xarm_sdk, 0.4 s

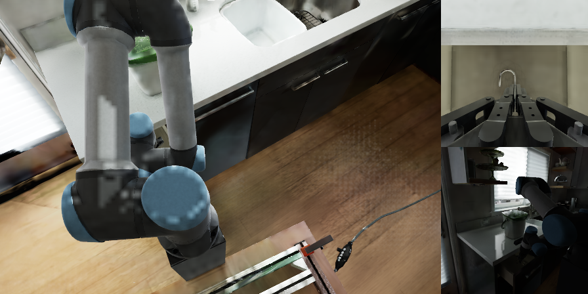R 386 37 -73, 27 4 -96, 13 -99 -1, 2. Camera -204 0 849, 47 -20 -86, -41 -91 -1
arm.set_servo_cartesian([386.3, 36.7, -72.8, -179.7, -15.9, 7.5])
arm.set_gripper_position(18)

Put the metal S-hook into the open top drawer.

arm.set_servo_cartesian([388.4, 36.4, -85.1, -179.8, -15.8, 7.4])
arm.set_gripper_position(1)
